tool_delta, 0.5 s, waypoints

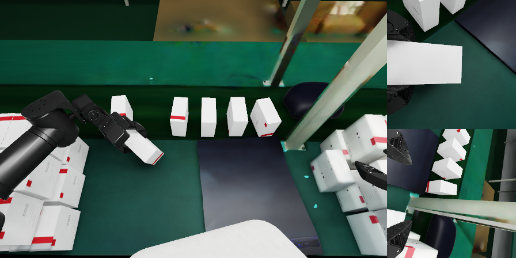R 470 516 215, -28 59 76, 94 -1 35, 92. L -209 708 342, 37 93 -1, -66 26 -71, 59. Camera 856, 0 87 50, 100 0 0

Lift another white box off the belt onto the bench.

L512525534482514462491
